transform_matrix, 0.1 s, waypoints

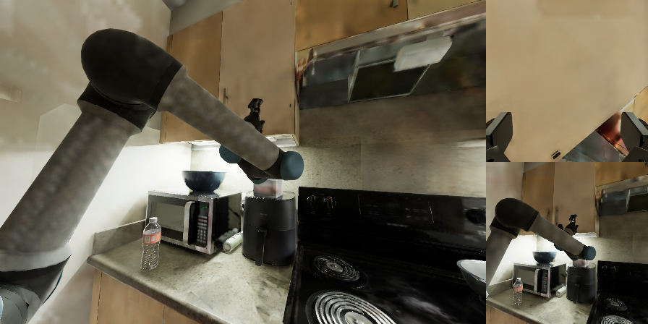R 598 -181 668, 69 -15 71, -72 -8 69, 85. Camera -22 -349 400, 93 37 8, 36 -93 4
matrix: 0.047 -0.724 0.688 0.598 0.985 -0.080 -0.152 -0.181 0.165 0.685 0.709 0.668; gripper: 0.085

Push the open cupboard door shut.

matrix: 0.051 -0.722 0.690 0.587 0.986 -0.075 -0.152 -0.181 0.161 0.688 0.708 0.672
